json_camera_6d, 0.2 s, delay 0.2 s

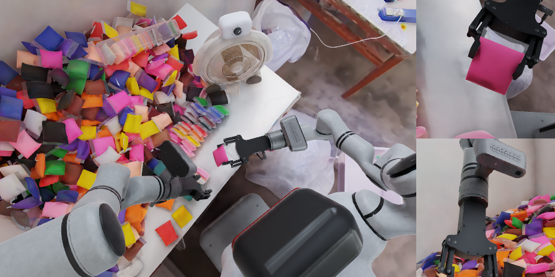R 49 47 735, -97 26 -3, -26 -93 25, 49. L -19 137 723, 50 12 86, 60 67 -44, 52. Camera 849, 0 -26 -97
{"right": {"position": [0.049, 0.047, 0.735], "rotation": [-0.031, -0.246, -0.969, -0.260, -0.934, 0.245], "gripper": 0.049}, "left": {"position": [-0.019, 0.137, 0.723], "rotation": [0.628, -0.732, -0.263, 0.596, 0.670, -0.443], "gripper": 0.052}}

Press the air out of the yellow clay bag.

{"right": {"position": [0.049, 0.047, 0.735], "rotation": [-0.033, -0.246, -0.969, -0.260, -0.934, 0.246], "gripper": 0.028}, "left": {"position": [-0.036, 0.184, 0.722], "rotation": [0.455, -0.889, -0.050, 0.783, 0.426, -0.453], "gripper": 0.000}}
